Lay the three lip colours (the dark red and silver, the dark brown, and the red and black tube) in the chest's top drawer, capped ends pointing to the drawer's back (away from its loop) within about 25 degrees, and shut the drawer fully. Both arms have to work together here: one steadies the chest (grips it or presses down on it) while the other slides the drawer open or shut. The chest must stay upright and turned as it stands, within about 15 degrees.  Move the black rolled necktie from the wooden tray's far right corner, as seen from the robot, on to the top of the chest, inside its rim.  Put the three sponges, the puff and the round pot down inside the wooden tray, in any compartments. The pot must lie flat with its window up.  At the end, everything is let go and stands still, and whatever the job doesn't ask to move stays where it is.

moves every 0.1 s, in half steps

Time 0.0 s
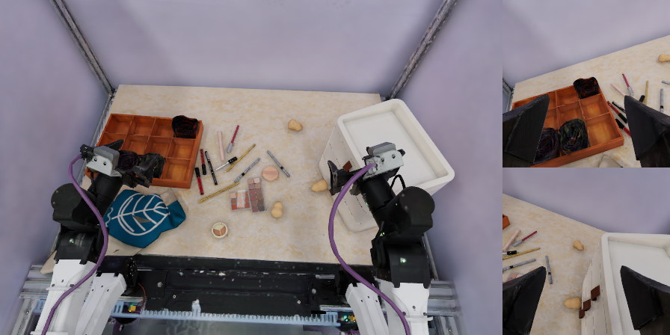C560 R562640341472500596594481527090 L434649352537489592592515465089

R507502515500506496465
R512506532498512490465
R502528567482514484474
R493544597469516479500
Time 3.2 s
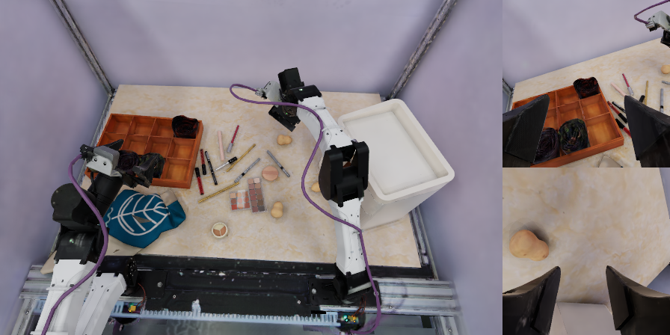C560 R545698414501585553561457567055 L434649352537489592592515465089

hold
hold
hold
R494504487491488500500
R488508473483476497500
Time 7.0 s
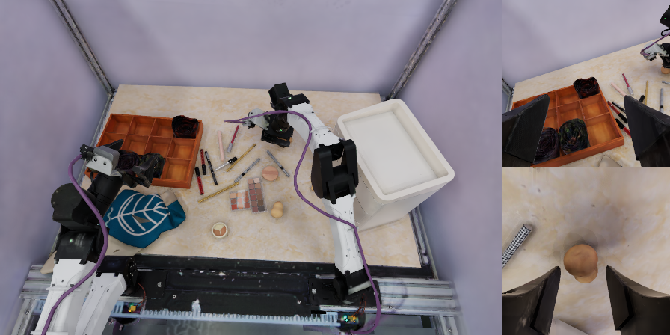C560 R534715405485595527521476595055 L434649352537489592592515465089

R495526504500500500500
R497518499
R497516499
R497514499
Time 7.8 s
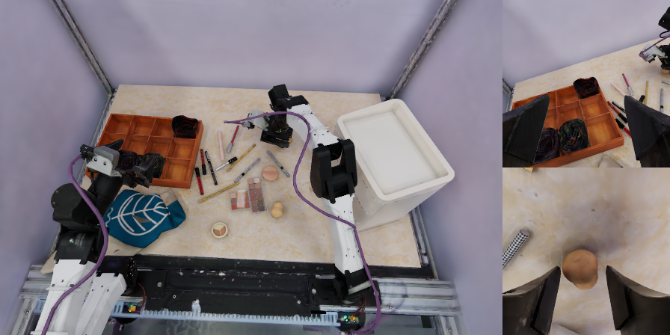C560 R534717406485595528521476595055 L434649352537489592592515465089

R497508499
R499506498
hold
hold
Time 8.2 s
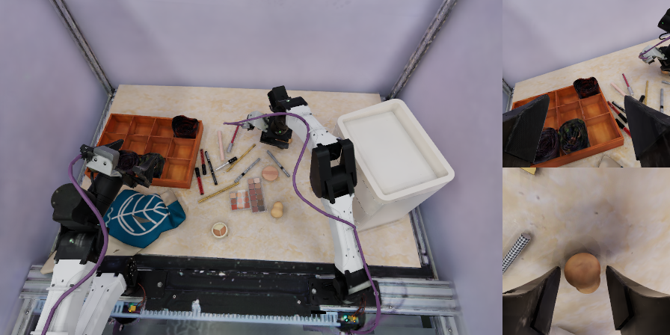C560 R534718405485595527521476595055 L434649352537489592592515465089

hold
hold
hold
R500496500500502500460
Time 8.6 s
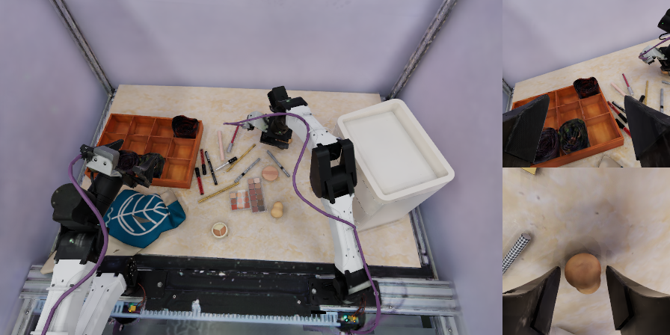C560 R534719405485595527521476595049 L434649352537489592592515465089

R500496500500502500460
R500496500500502500460
R500496500500500500472
R501496502500500500472
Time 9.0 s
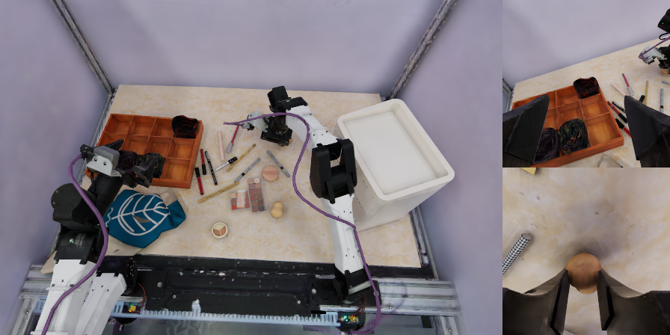C560 R534719405485595527521476595030 L434649352537489592592515465089

R501494502500500500472
R502484490496500500490
R504472480492500497490
R500446480492502501490
R494420487495504504490
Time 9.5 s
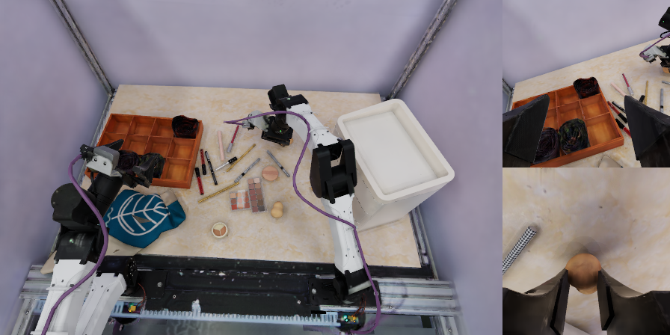C560 R534715404485596525521479595030 L434649352537489592592515465089

R455412498507504515490
R418416504512504523490
R370438484513500529490
R335436473515496537490
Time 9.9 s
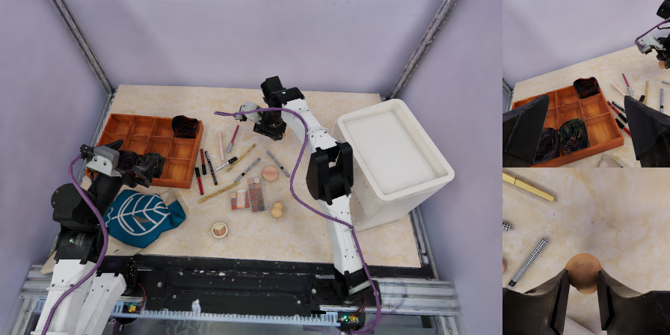C560 R523707403478593528524477594030 L434649352537489592592515465089

R317432463516494545490
R315424458517494552490
R323412452516494554490
R326396455515494559490
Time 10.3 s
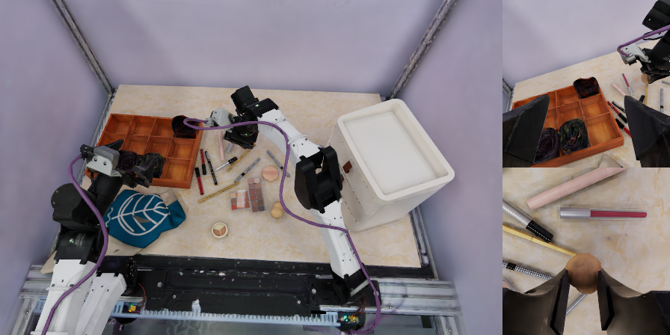C560 R496706394461588527523481595030 L434649352537489592592515465089

R327388452511492563490
R327388446506488563490
R328396439500486564490
R329404432496484561490
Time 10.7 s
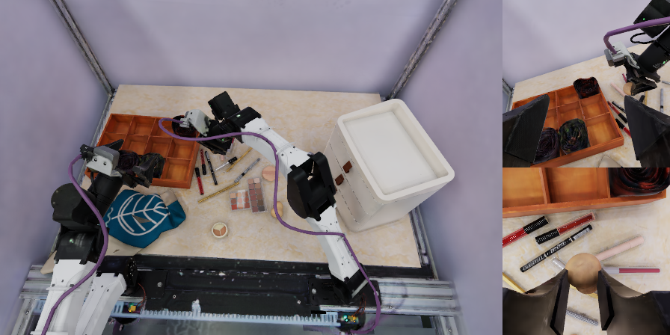C560 R471699384439576523522488597030 L434649352537489592592515465089

R327420433494482560490
R327436437492482556490
R345470453493482549490
R364506466493484543490
